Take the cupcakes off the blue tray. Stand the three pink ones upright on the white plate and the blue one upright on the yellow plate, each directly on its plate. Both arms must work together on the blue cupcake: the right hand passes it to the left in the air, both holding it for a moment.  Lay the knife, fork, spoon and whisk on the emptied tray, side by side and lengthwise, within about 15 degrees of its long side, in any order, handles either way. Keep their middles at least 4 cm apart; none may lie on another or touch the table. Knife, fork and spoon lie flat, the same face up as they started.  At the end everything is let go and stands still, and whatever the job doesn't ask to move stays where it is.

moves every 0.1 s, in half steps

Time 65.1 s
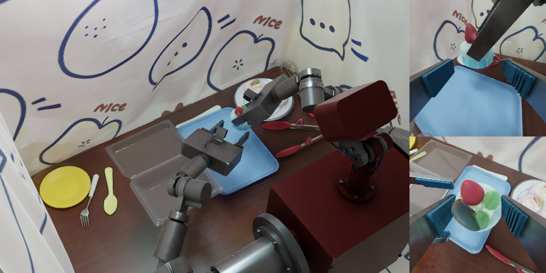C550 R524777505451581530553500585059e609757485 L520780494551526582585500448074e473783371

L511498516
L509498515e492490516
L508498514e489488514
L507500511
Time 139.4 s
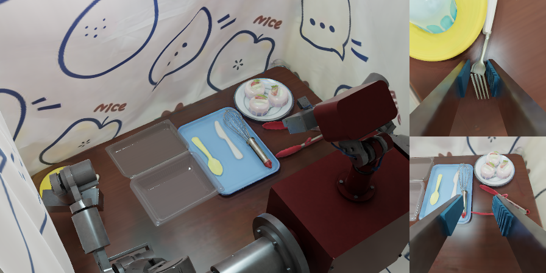C550 R560772497467577555586501551042e606770473 L411815446498594534600501504024e449768374

L500500500500500500491
L500500500500500500494
L500500500500500500495
hold
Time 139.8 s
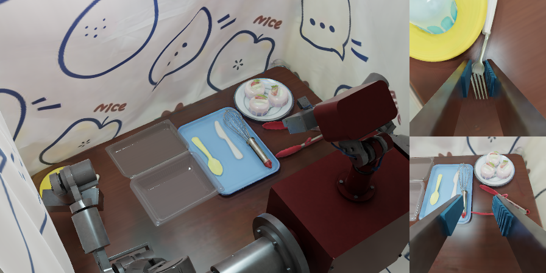C550 R560772497467577555586501551042e606770473 L411815446498594534600501504019e449768374

hold
L511498502500500500505
L521498504
L524498503
L521498504500500500505
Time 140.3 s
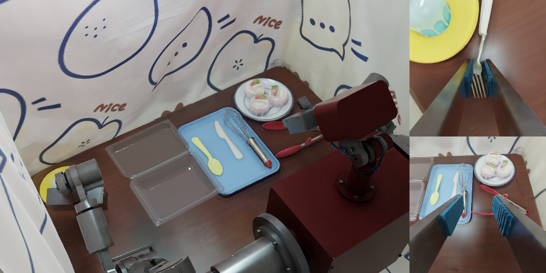C550 R560772497467577555586501551042e606770473 L415814447497594535600501504014e451768374

L517474503
L514450504
L533432516
L554420527
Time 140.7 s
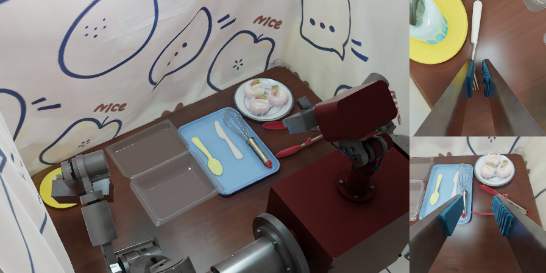C550 R560772497467577555586501551042e606770473 L421804448498594533600500504011e452766378

L563418531
L562420530
L547438523
L534454517
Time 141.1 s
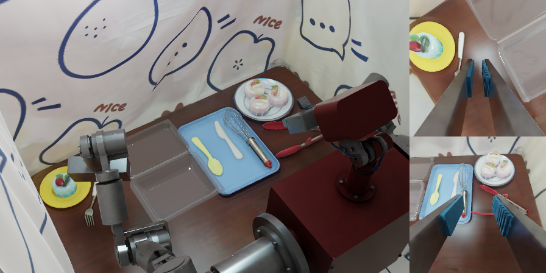C550 R560772497467577555586501551042e606770473 L432790454498594534600501503011e455761387

L516478508
L505494503
hold
hold
L497504505501500498500e498500499
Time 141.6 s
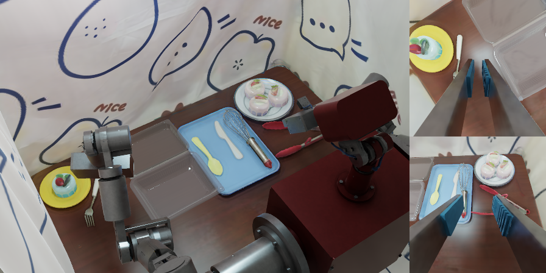C550 R560772497467577555586501551042e606770473 L434788455498594534600501503011e456760388

L485516519506504499500e494502494
L472530532510506499500e489504488
L460540541513508499500e484504485
L453548544513508499500e482502484
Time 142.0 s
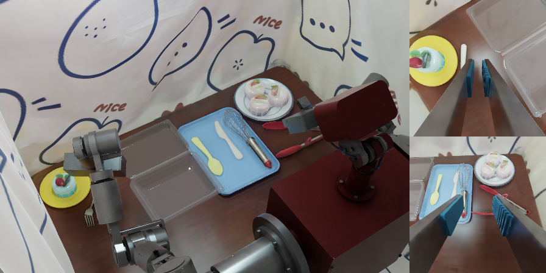C550 R560772497467577555586501551042e606770473 L428792461500592540600500499011e454760387

L448550541514504500500e483502482
L447546531514502500500e484504480
L456536522512500500500e488504485
L471522512506500502500e494502491
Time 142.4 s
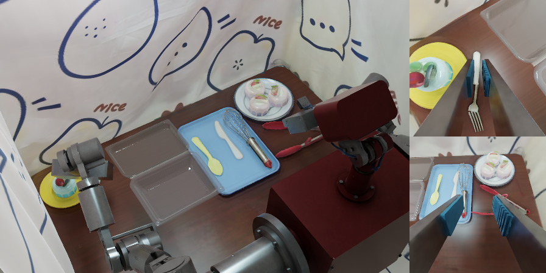C550 R560772497467577555586501551042e606770473 L418802468501587549600500497011e451761383

L490508505e498502496
hold
hold
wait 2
L499508502502500501505
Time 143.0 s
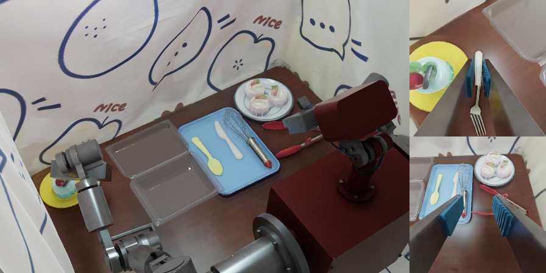C550 R560772497467577555586501551042e606770473 L417804469501587550600501497010e450761383

L500514504
L502516504500500500505
L502514504
L501512503500500500506
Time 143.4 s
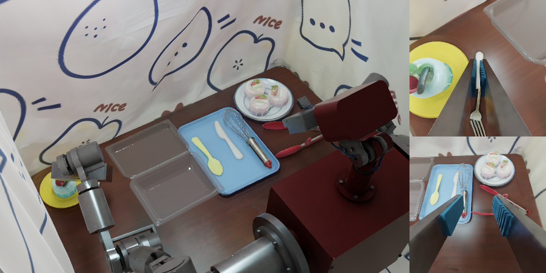C550 R560772497467577555586501551042e606770473 L417806470501586550600501497004e451762382

L501512503
L500510504
L501508503
L501508503
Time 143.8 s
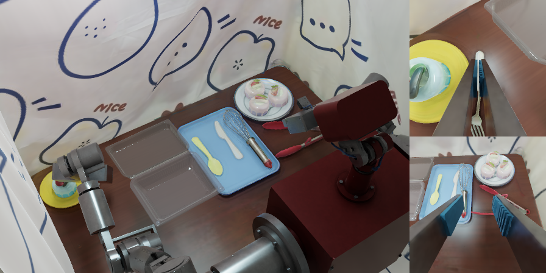C550 R560772497467577555586501551042e606770473 L417808470501586550600501497002e451762382

L501506503
L501506503
L501506503
L502506501
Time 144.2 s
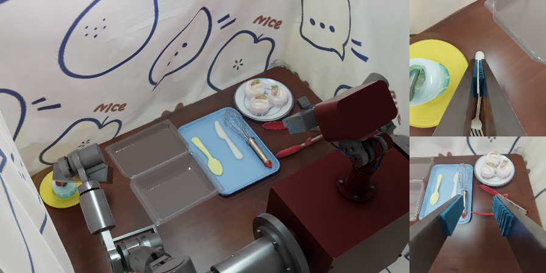C550 R560772497467577555586501551042e606770473 L417809471501586550600501497002e451762382

L502506501
L502506501
L499504502
L499504502
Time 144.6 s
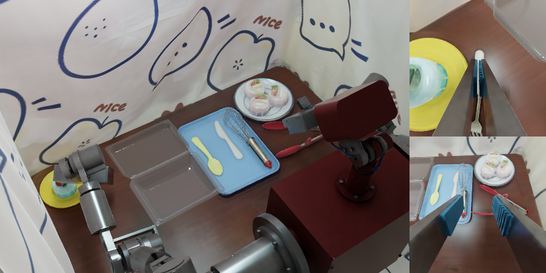C550 R560772497467577555586501551042e606770473 L417811471501587550600501497002e452762382

L502504501
L502504501
L499506502
L499506502
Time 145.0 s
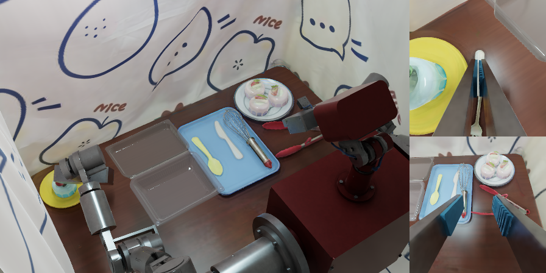C550 R560772497467577555586501551042e606770473 L417811471501586550600501497002e452762382

L502504501
L502504501
hold
hold
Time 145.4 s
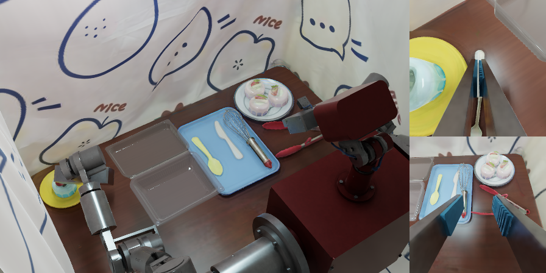C550 R560772497467577555586501551042e606770473 L417812471501586550600501497002e452763382

hold
hold
hold
L499502502
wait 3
L501504503
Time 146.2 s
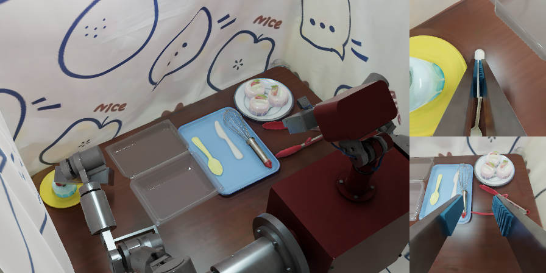C550 R560772497467577555586501551042e606770473 L417813471501587550600501497002e452763383

L501506503
L503504502
L504504500
L507504500
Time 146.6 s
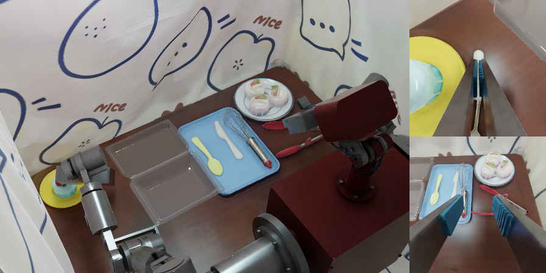C550 R560772497467577555586501551042e606770473 L417813472501586550600501497002e452763383

L507502500
L506502499
L506502499
L503504499
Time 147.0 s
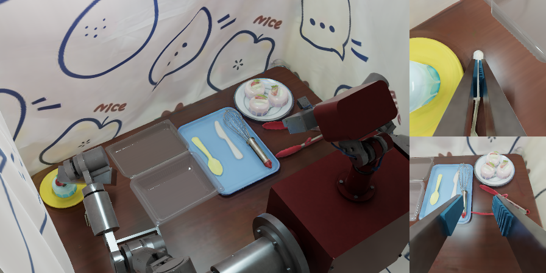C550 R560772497467577555586501551042e606770473 L418813472501586551600501497002e453764382

L503502499
L506502499
L506502499
L504502498
